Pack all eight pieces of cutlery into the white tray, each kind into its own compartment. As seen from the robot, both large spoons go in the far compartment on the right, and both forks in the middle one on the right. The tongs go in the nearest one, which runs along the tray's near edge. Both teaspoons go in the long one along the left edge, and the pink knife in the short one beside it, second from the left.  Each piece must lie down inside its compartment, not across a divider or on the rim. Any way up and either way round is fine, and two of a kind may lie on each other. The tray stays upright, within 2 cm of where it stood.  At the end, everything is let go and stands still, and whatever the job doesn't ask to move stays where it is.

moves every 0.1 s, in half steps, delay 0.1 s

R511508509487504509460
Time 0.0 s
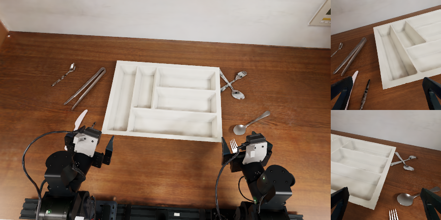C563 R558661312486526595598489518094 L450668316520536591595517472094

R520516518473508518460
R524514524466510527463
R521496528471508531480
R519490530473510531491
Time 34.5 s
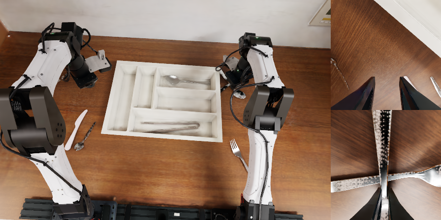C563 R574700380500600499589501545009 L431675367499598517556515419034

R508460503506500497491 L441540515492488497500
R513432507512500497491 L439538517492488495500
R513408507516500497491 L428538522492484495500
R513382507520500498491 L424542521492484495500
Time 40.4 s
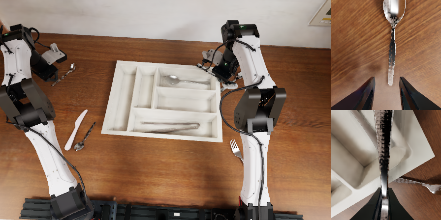C563 R556684379501600504561496579009 L387694385500599517580510440034

R415440511520448496491 L499550488488502501500
R417444511520450496491 L497544488490502501500
R423450515520452498491 L497544490490502501500
R427456512518454498491 L497544488490502501500
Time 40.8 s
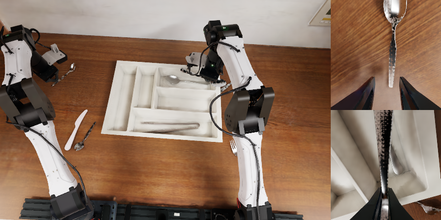C563 R543684379501600507538493592009 L387695385500599517580510440034

R435466512516458499491 L497544488490502501500
R439478513514460497491 L497544488490502501500
R449492512512464497491 L499540488490502501500
R457508512508470497491 L499534490492502501500
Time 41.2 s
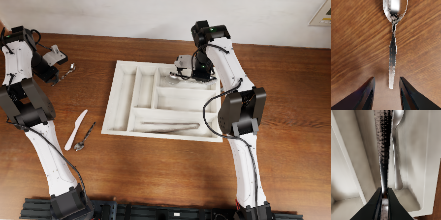C563 R534684379501599511519490598009 L387697384500599516579509440034

R468524505502478498491 L499518494
R480538500496486496491
R484540497496490496491 L500498500500500500467
R486536499496494498491 L500500500500500500467
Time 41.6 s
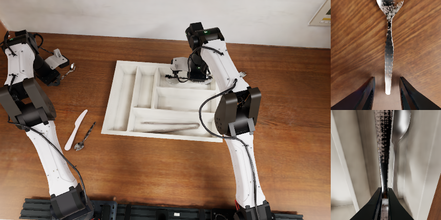C563 R531688381501599511509489599009 L387701383500599513579508439022

R486526499 L500500502500500500490
R486524499498496498491 L500500502500500500493
R486522497 L500500502500500500493
R488520497 L500500502500500500493
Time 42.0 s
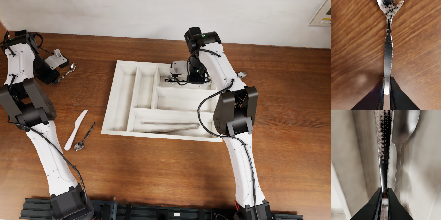C563 R531693381501600510508490599009 L386701383500599513579508439008

R486510497
R486502497
R486496497 L500488502
R486492499 L500476502
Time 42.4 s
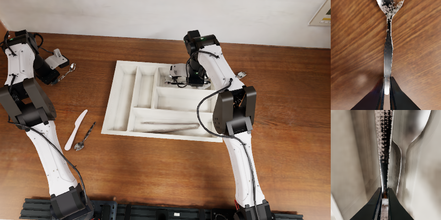C563 R531696380502600508508492599009 L386701383500599513579508439008

R486492499 L500454502506500501493
R486492499 L499438508510500505493
R488492499 L500428504512500505493
R492492501 L499428506512500505493
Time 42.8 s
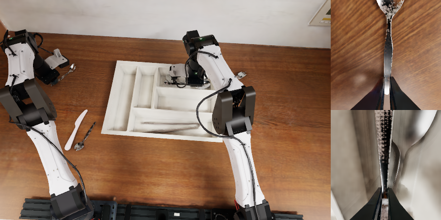C563 R530696380502600508507491599009 L387700382501599511579506439008

R496492502 L499418508514500505493
R500492502 L499414510514500505493
R500492502 L499412508514500505493
R500492502 L497408512517500507493
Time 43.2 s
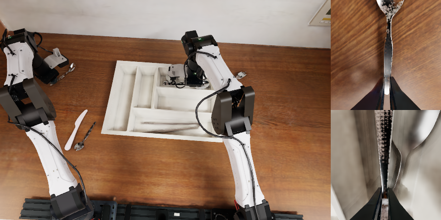C563 R529696380502600509506491599009 L387699382501599511579506439008

R500492502 L495404516519500506493
R500492502 L495402514519500506493
R500492502 L495404516519500506493
R500494502 L495406514519500506493
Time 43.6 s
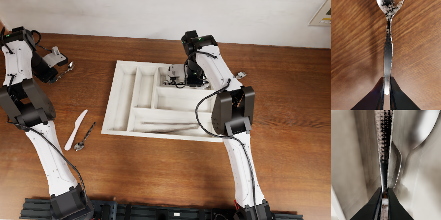C563 R529696380502600509506491599009 L387696382500599512579507439008

R500494502 L495412516519500506493
R500494502 L495420514517500507493
R500494502 L495422512517500507493
R500494502 L497424512517500507493
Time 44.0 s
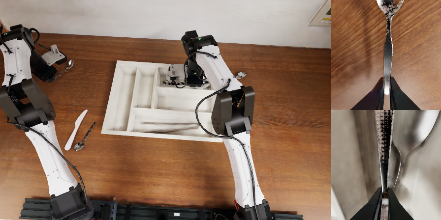C563 R529696380502600509506491599009 L387694382500599513579508439008

R500494502 L497426510514500505493
R500494502 L499430508512500505493
R500494502 L499442508512500505493
R500494502 L497454508510500503493
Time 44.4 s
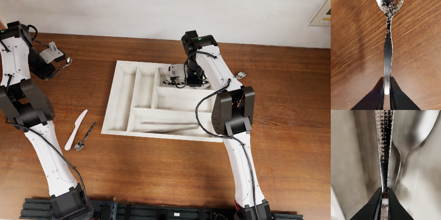C563 R529696380502600509506491599009 L386689383498599516579511439008

R500494502 L500474502
R500494502
R500494502 L502510500
R500494502 L502510500
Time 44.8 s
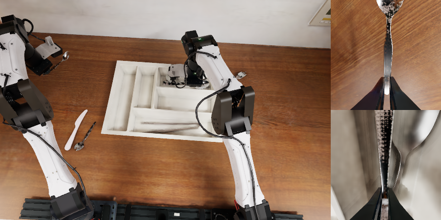C563 R529696380502600509506491599009 L386683383497598519578515440008

R500494502 L502510502
R500494502 L502510500
R498494502 L500510500
R500494502 L502510500
L502510500
L500510500
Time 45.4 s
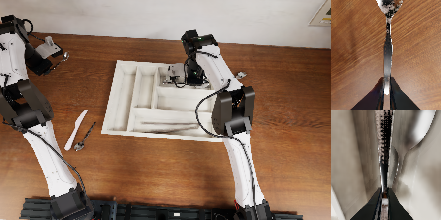C563 R529695380502600509506490599009 L386683383497598519578514440008

L500510500
L500510500
L500510500
L500510500
L500508500
L500508500
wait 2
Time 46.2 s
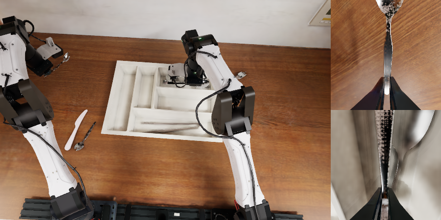C563 R529695381502600510506490599009 L387684383498598519578513439008

hold
R500502500498500500514 L522482494500494498493
R500502500498500500513 L543468490500488498493
R500506502500500500510 L571460482498482496493
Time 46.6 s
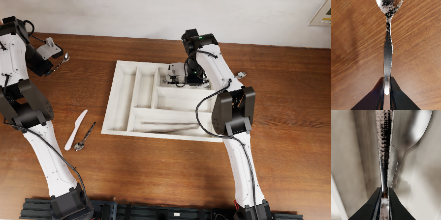C563 R529693381502599510506490599016 L387685383498598517579512440008

R501520494 L587438484502480498493
R501520492 L593424488506480501493
R501498490 L593434486506476501493
R501472494500500500500 L588452478504474502493
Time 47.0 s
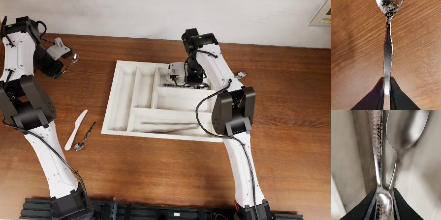C563 R529693381502599510506490599021 L400682380501599515584507446008

R500458502504500502500 L580468475500474500493
R507442489504510504513 L582472473500474500493
R514422477502518504513 L582472473500474502493
R517424466498522504507 L574468475502476502493
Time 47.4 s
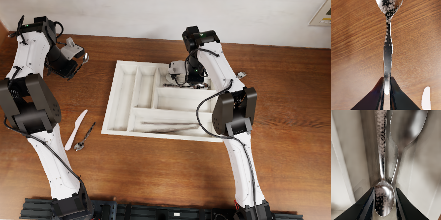C563 R530688379502600509507490599031 L413681377502599513589504455008

R526446452498528504500 L572466478502478504493
R537476437494532505500 L568468476502476504493
R542488428492536505500 L566470476502478504493
R542492426494536505500 L568472476504478504493
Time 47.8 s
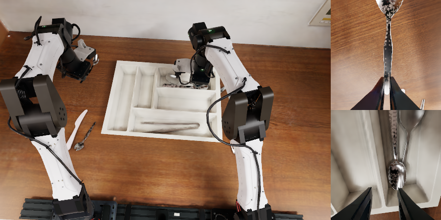C563 R534679370502600508518492598034 L425681374502599511593502463008

R540496426497538506500 L568472476504478504493
R536498431497534506500 L562472476502478502493
R536500429497536506500 L562472476504478502493
R536502427497536506500 L562474475502478504493
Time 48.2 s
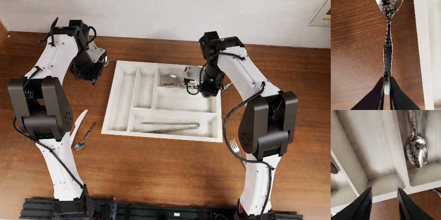C563 R541678358503600507534493594034 L437680372503599510596500471008

R530504435495532506500 L554474477504480504493
R532502435497532506500 L556476477504480504493
R532506433497534506500 L556480475502480504493
R527506439496530504500 L544480478504482504493
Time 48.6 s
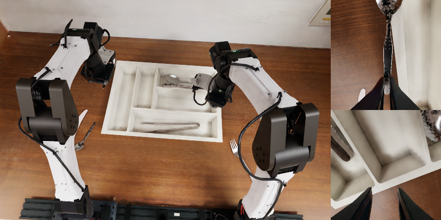C563 R548677347503600505548494588034 L447681369503600509598499479008

R527504441497530506500 L546486478504482504493
R530506435497532506500 L548492478504482504493
R526508448497526506500 L538488481504486504493
R524506448497528506500 L534498481504486504493
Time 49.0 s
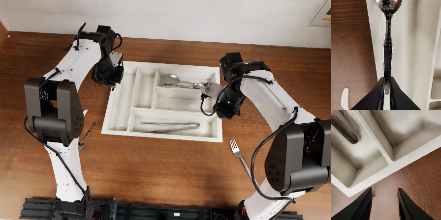C563 R554677337503600504560495580034 L455683367503600508599498486008

R525508440497528506500 L531508483504484504493
R532510427494532505500 L527520482502486504493
R532506431496532504500 L521528482503490506493
R530510435496532504500 L509532483503492506493
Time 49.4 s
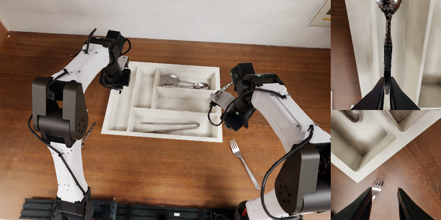C563 R559676327503600503570496572034 L461687367504600509600497492008

R529514437496530504500 L501536484501496506493
R525520442496528504500 L499536484499498508493
R523522446497528506500 L499536484499498508493
R522524450495526506500 L498540482497498508493
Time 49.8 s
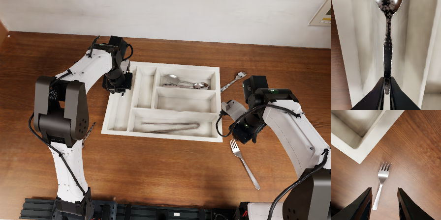C563 R565677316503600502579496561034 L461691367504599511600497494008

R520524452494524505500 L498542480495500508493
R514526457496520504500 L498540480495500508493
R513524461496520504500 L498536480495500508493
R508520473496514504500 L498528482497500508493
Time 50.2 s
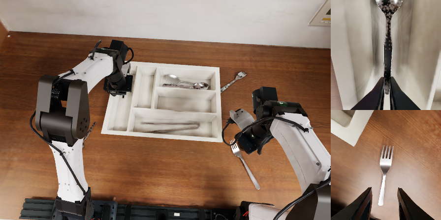C563 R569679309503600501585497552034 L461696367504599511600497494008

R506520477496514504500 L498520482497500508493
R504522478496512504500 L498516482497500508493
R504520478496512504500 L498514482495500508493
R502518480496512504500 L498514482495500508493
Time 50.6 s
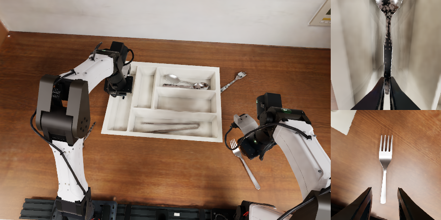C563 R571681306503600500588498547034 L461697367504599511600497494008

R502518482496510504500 L498514482497500508493
R502518480496510504500 L498512482497500506493
R501516486496508504500 L497506490
R499514486496508504500
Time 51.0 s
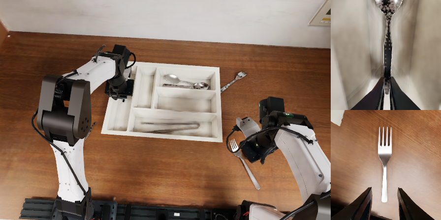C563 R572682303503600500590498544034 L461699364501600509600499494008

R501516484496510504500 L498496502
R499516486498508504500
R497514490498506504500
R495512492498506504500
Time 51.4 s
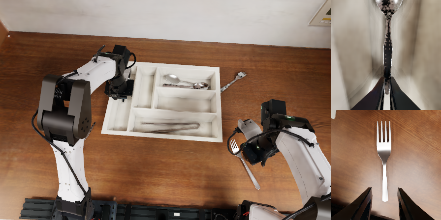C563 R573683302503600500591498542034 L461699365500600509600500494008

R495512492496506504500
R495510494496504504500
R495510494496504504500
R495510494496504504500
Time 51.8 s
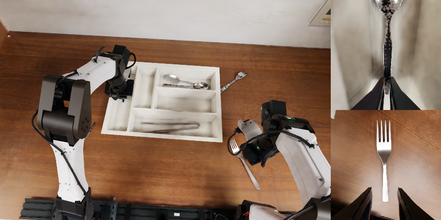C563 R573683302502600500591498542034 L461699365500600509600500494008

R496508496
R498506498
R498506498
R500504498
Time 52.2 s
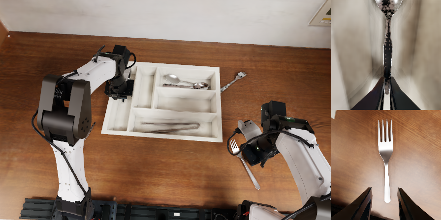C563 R573684301501600499592499540034 L461699365500600509600500494008

hold
hold
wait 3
R502518500 L500498500500500500514
R504536500500498500500 L500498500500500500513
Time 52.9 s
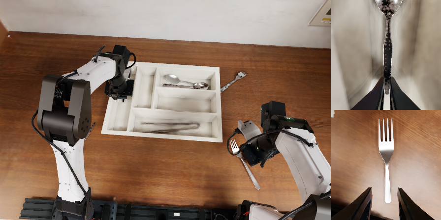C563 R573685301501600499592500540034 L461699365500600509600500494009

R504552496 L500498500500500500510
R503560494498494500500
R501552494498494500500 L500472500
R499544492496494500500 L500446500
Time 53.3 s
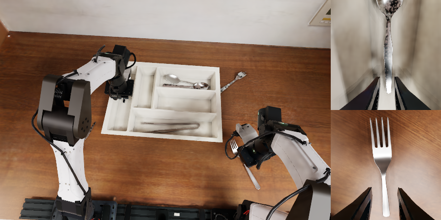C563 R573693302501600500592499539034 L461699364500600509600500494020

R500530496498494500500 L498418502502502500513
R500522496 L497396512510504497513
R500512496 L497408516512504497506
R500510498 L484426495508508497500
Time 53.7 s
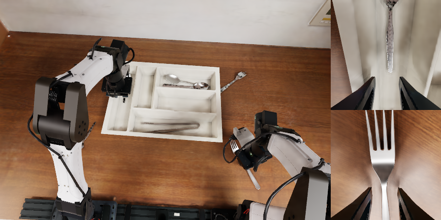C563 R573699301501600499591500541034 L460689361499600506600501494033

R500510500 L470442475504510500500
R500508500 L469458473500510500500
R500504498 L458474457498510500500
L451490442494512501500
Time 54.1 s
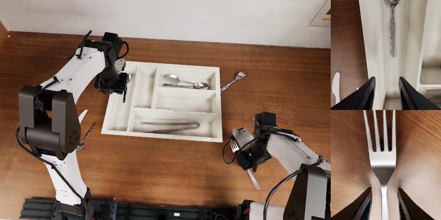C563 R573700301501600499591500541034 L457680358500600509600501490033

L462498451492510501500
L462496457496512498500
L459500449496514498500
L451502440494514499500
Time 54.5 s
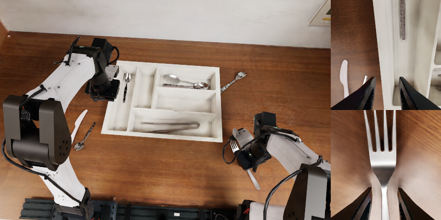C563 R573700301501600499591500541034 L451679349499600506599502486033

L451500444496514498500
R500500498500500500465 L457504448496514498500
R500500498500500500465 L459508449496514498500
R504498500500500498488 L462510453498514498500
